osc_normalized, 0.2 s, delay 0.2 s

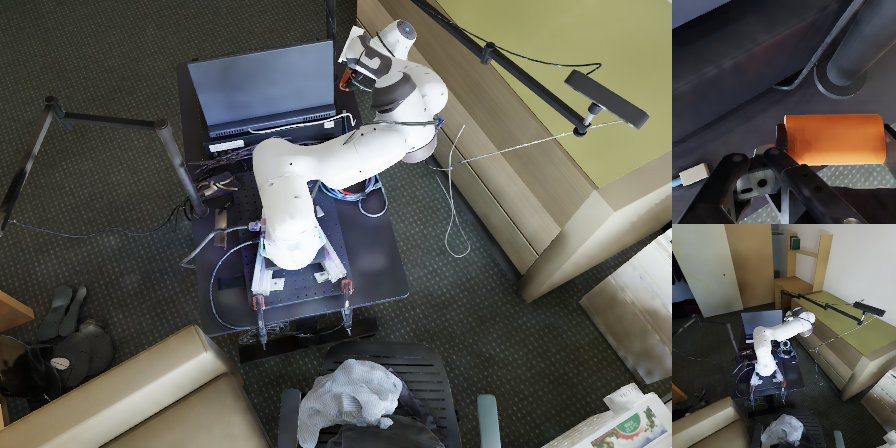R 278 596 26, -43 30 -85, 50 86 5, 65. Camera 0 -645 1473, 8 44 -90, 98 -19 0

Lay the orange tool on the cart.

[0.041, -0.124, 0.010, 0.000, -0.013, 0.098, 0.45]
